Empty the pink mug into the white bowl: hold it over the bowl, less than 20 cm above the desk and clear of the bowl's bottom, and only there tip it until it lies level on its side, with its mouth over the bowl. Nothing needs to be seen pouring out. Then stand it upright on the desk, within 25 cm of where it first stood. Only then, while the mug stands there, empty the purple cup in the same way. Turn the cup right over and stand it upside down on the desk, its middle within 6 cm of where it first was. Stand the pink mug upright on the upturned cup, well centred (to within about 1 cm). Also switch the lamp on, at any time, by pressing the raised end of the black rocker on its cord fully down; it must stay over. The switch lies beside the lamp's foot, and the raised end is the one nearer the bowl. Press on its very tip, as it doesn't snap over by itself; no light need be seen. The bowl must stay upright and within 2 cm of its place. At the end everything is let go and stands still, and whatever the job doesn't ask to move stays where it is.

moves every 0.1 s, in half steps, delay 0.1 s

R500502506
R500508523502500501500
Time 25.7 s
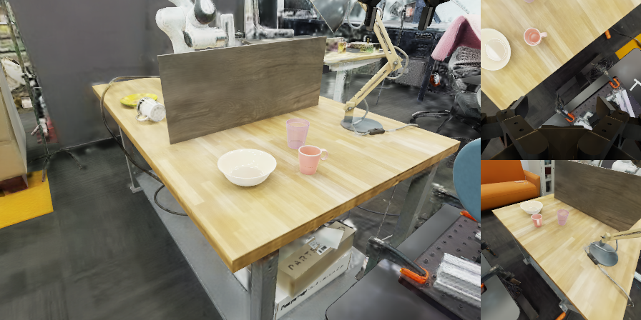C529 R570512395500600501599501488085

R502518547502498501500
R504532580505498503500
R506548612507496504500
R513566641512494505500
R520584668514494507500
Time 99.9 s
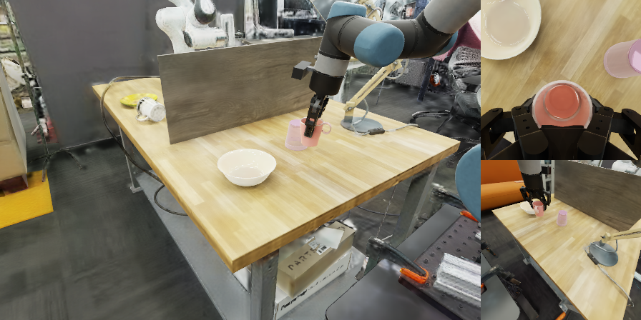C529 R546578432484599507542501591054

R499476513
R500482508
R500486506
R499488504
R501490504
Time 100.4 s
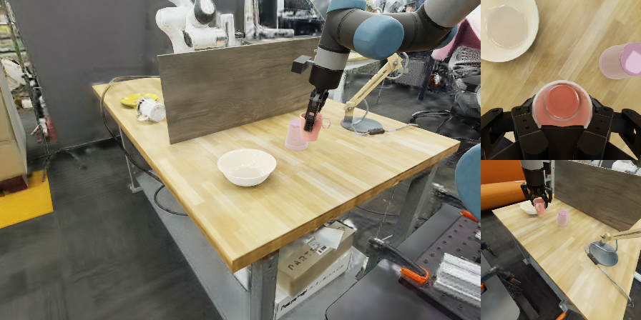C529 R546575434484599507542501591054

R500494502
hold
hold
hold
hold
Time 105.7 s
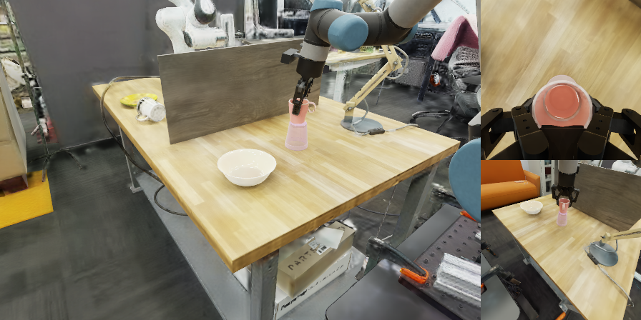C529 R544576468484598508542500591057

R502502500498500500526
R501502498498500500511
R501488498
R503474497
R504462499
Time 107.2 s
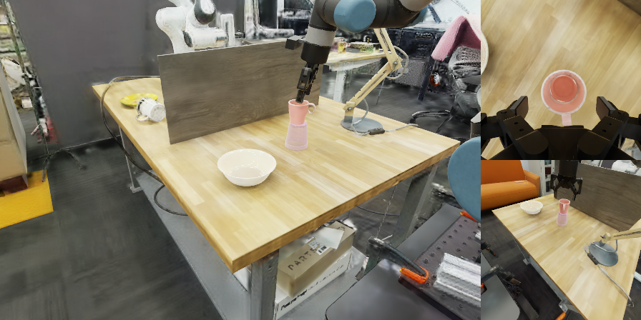C529 R547566466484599506542501591085

R500470502
R500478502
R499484502
R499486502
R499488502
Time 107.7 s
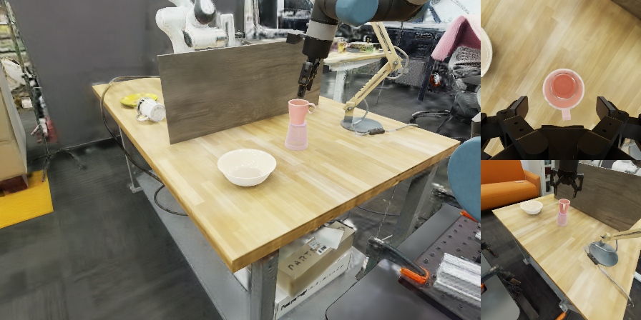C529 R547563466484599506542501591085

R499492502
R500496500
hold
hold
hold
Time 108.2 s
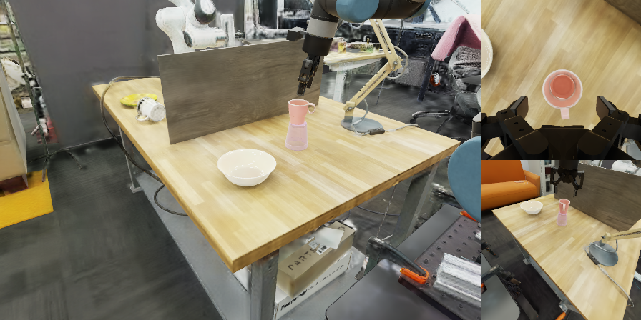C529 R547561467484598507542500591085

hold
hold
hold
hold
hold
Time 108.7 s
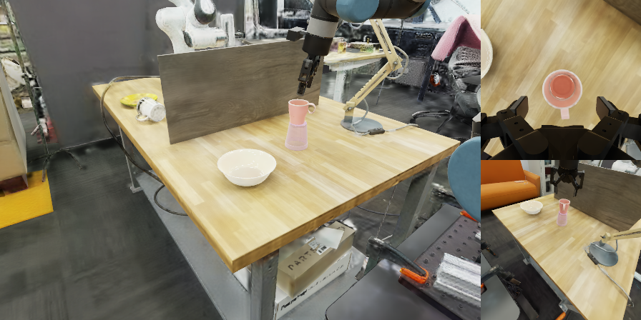C529 R547561467484598507542500591085

hold
hold
hold
hold
hold
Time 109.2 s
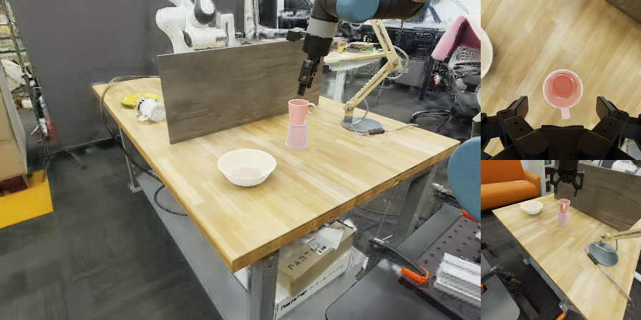C529 R547562466484598507542500591085

hold
hold
hold
hold
hold
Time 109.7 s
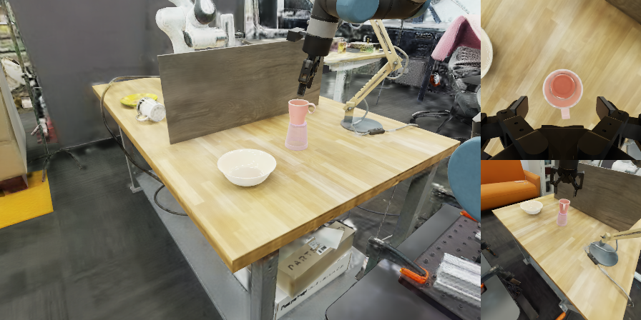C529 R547562466484598507542500591085

done
